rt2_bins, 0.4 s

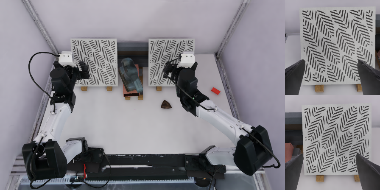R 387 -129 296, 100 9 -4, 9 -100 -2, 80. L 370 355 272, 100 6 -5, 6 -100 0, 80. Camera -173 -6 928, 51 4 -86, 8 -100 0

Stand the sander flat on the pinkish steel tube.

0 128 127 129 128 127 128 1 128 128 128 128 128 128 1
